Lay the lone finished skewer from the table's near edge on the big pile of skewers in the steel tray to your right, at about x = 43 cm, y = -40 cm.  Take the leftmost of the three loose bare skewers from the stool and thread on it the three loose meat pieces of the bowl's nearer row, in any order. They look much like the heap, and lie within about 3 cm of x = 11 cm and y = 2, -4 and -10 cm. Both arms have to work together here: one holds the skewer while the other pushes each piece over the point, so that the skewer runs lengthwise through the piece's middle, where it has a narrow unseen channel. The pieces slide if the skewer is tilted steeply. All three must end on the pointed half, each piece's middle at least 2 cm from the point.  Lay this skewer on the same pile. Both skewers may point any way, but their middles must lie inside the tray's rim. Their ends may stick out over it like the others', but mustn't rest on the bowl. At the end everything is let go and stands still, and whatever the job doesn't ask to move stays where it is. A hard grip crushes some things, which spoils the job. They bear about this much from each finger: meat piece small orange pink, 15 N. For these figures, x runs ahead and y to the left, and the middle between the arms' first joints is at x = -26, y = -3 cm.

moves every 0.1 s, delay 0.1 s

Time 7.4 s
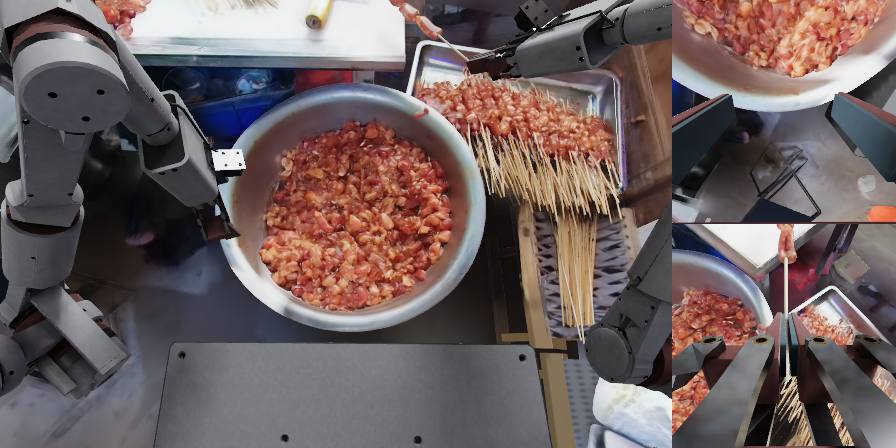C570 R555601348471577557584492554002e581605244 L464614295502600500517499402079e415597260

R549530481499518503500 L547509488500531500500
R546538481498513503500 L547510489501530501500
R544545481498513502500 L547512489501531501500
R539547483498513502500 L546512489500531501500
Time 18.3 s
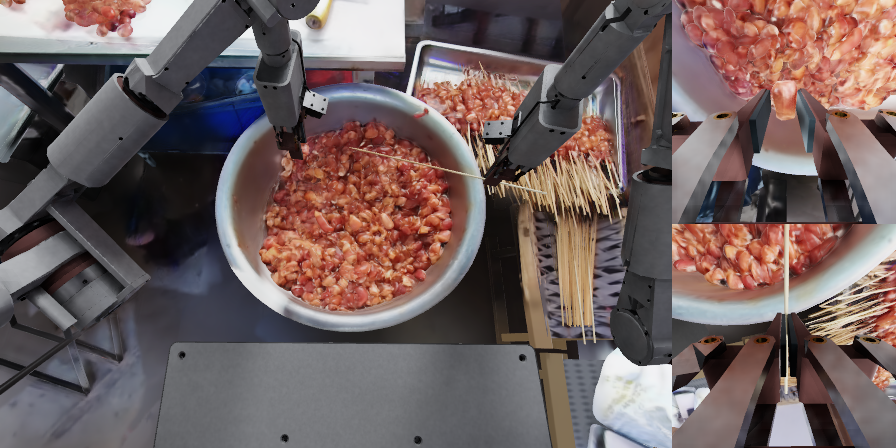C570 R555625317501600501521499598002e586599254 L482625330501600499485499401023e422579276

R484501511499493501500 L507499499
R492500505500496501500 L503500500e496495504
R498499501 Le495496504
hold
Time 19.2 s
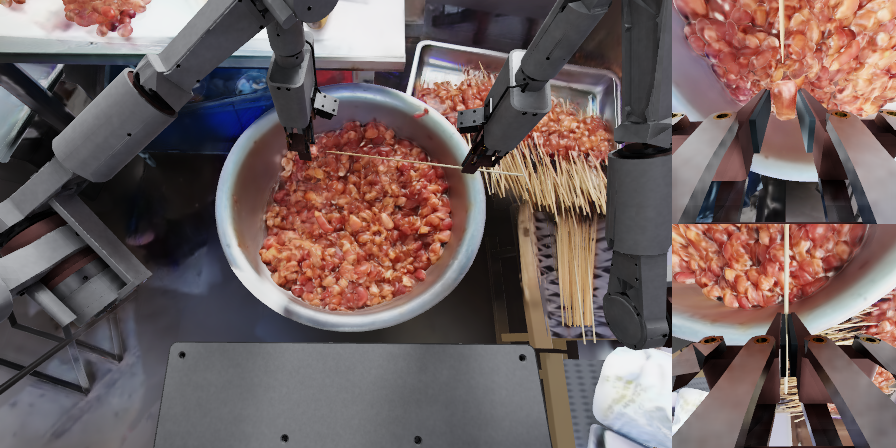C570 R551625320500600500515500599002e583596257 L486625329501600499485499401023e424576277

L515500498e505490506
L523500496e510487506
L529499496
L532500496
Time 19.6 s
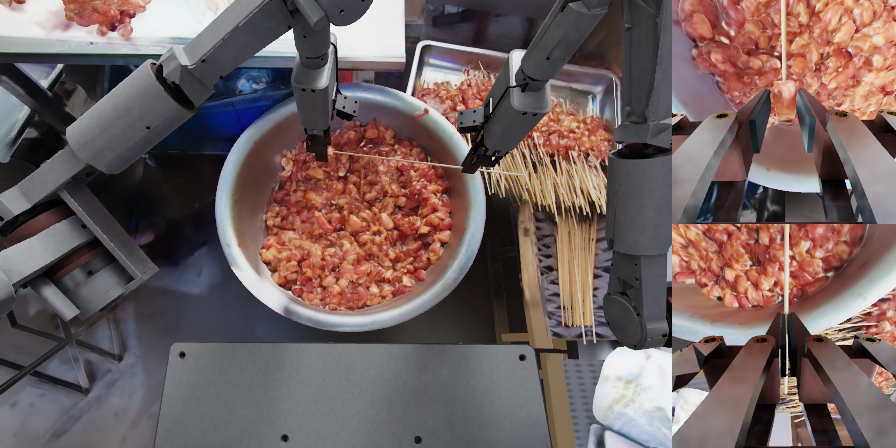C570 R551625320500600501515500599002e583596257 L495625328501600499486499401023e430573278

L534499495
L533499495
L534499495e524482502
L534499495e524481502
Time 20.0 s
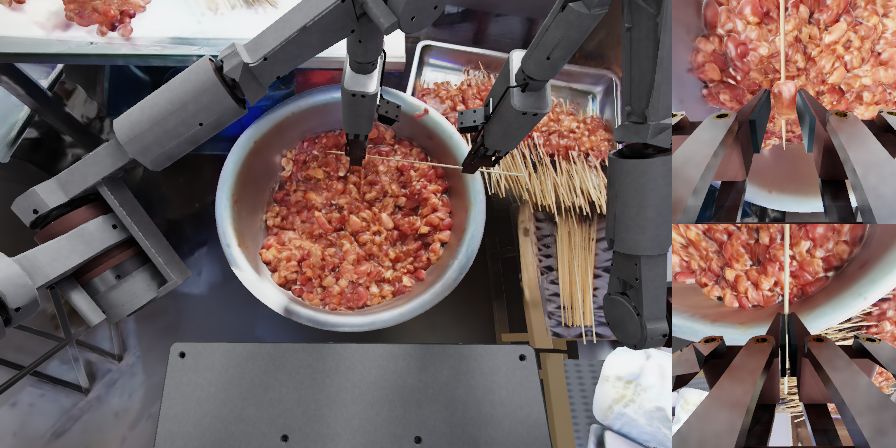C570 R551625320500600501515499599002e584596257 L510625326501600499486499401023e440567278

L532499495
L527499496
L519499497
L509499500
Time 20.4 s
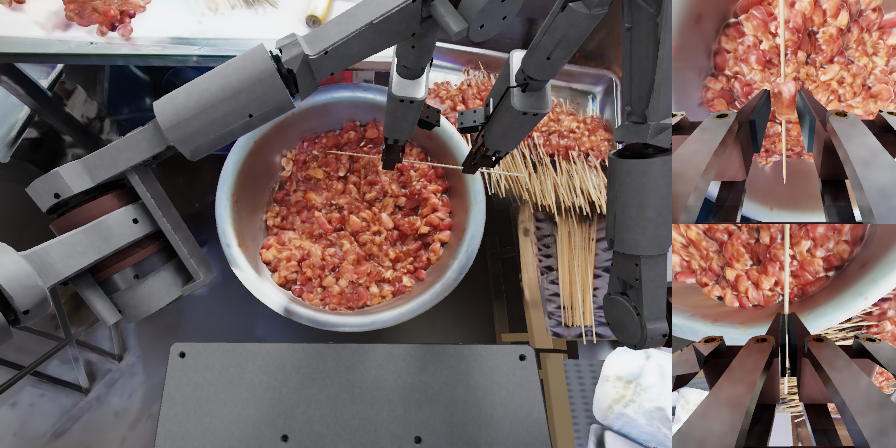C570 R551625320500600500515500599002e584596257 L521625324501600499486499401023e448561278

hold
hold
hold
hold
L500500500500500501515
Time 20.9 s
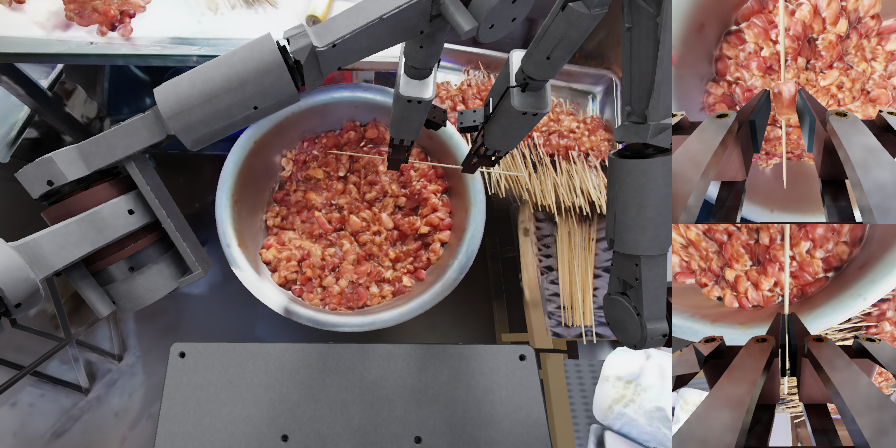C570 R551625320500600501515500599002e584596257 L521625324501600499485499401023e448559279

L500500500500500501515
L500499500501500500511
hold
hold
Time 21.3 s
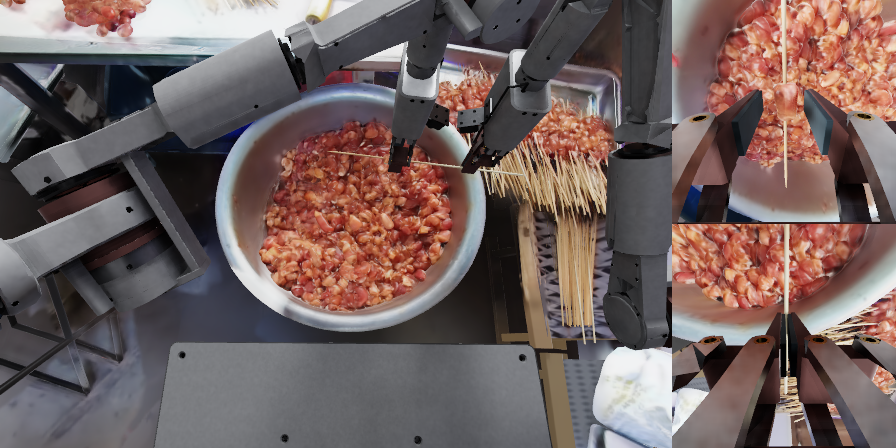C570 R551625320500600501515500599002e584596257 L522624324501600500485500401038e448558279

hold
hold
L500491499
L500481499
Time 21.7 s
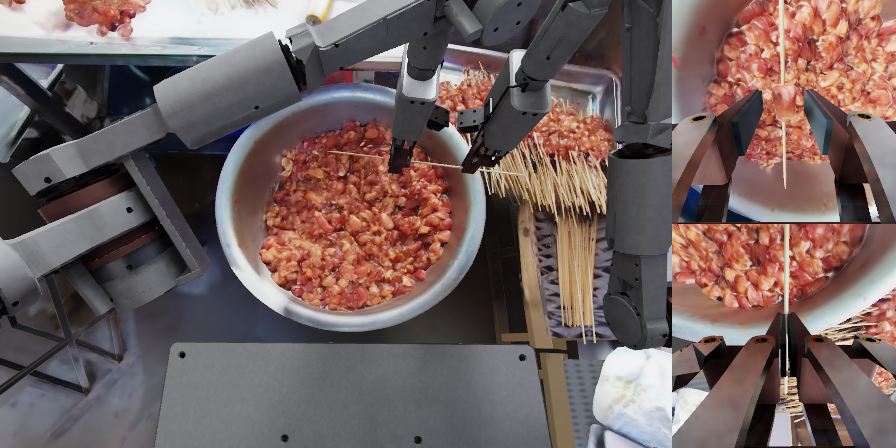C570 R551625320500600501515500599002e584596257 L522623324500600500485500401038e447558280

L495482490500507500500
L489487479500514500500
L483498469500522499500
L477508461500529500500e472537492
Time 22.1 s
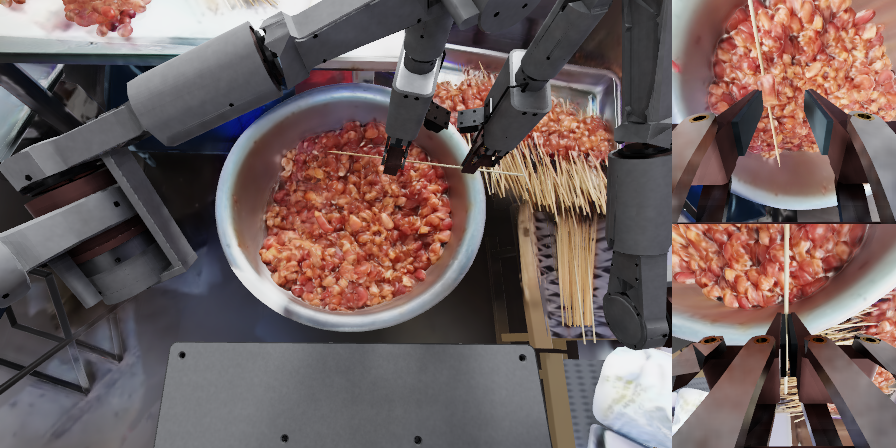C570 R551625320500600501515500599002e584596257 L518617316501600500465500406038e441562280

L475517459500531500500e473541487
L477522460499529500500
L478528461499530500500
L478532464500531500500e475537480
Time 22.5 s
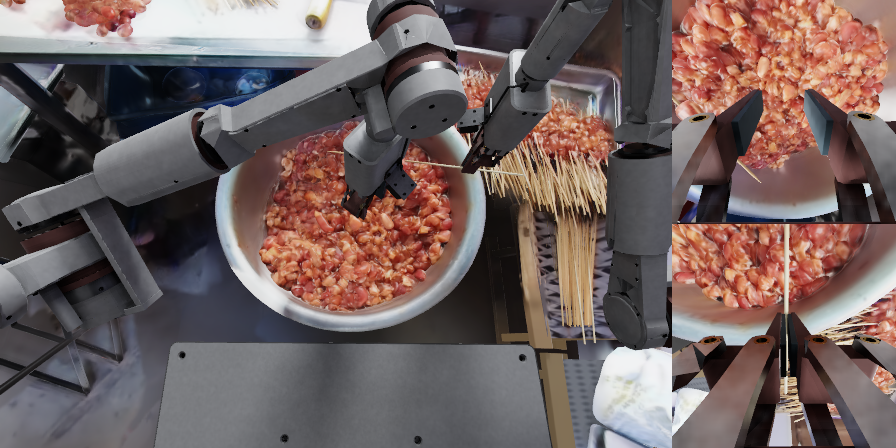C570 R551625320500600501515500599002e584596257 L508626299500600500426500433038e430576276

L484532474500526500500e486536476
L492533481499522500500
L496524489500516500500
L498516496500509500500e502517485
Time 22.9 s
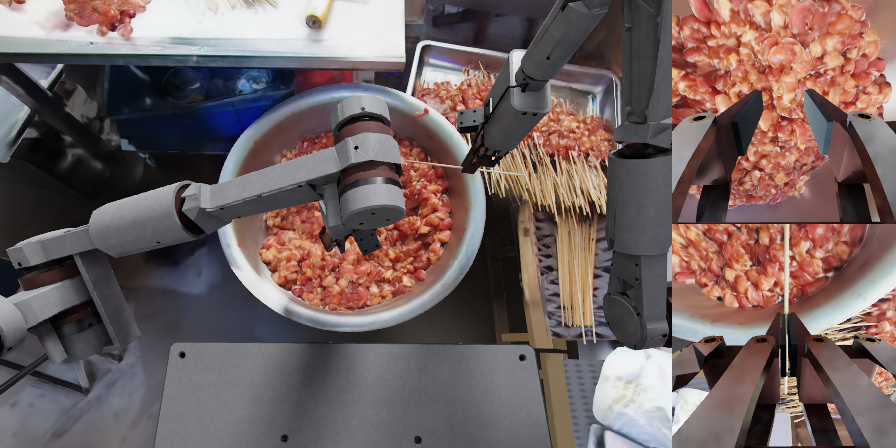C570 R551625320500600501515500599002e584596257 L503638291500600500408500462038e424586270

L499508498500504500500e506514486
L501502497
hold
hold
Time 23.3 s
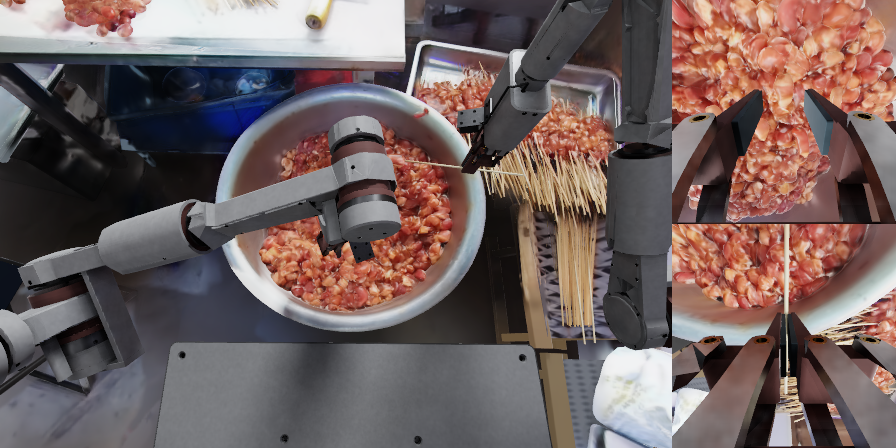C570 R551625320500600501515500599002e584596257 L502641290500600500406500465038e424590266

hold
L500507500
L500513499
L499517499e507517481
L499520500e510521475
L501516498
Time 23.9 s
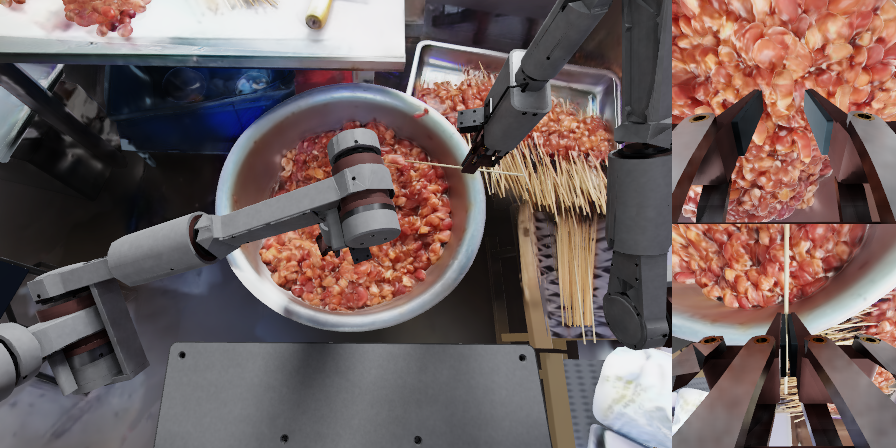C570 R551625320500600501515500599002e584596257 L502647290500600500406500465038e424594262

L501512497
L500506499e506507490
Le506506491
L501501499
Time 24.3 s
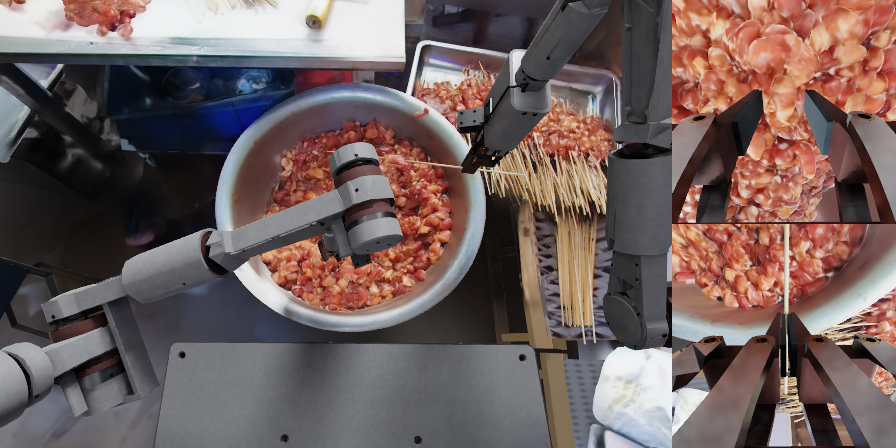C570 R551625320500600501515500599002e584596257 L502650290500600500406500465038e426597258

L500500500
hold
hold
hold
